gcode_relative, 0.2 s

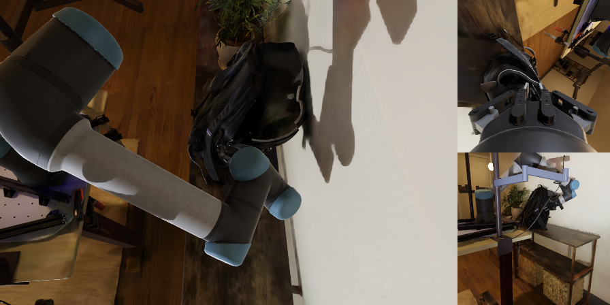R 597 -15 210, -44 75 -50, -69 8 72, 23. Camera 580 -364 903, 3 44 -90, 100 -7 0

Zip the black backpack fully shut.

G91 G1 X-4.0 Y0.6 Z3.9 A0.2 B0.3 C0.0 S13.8
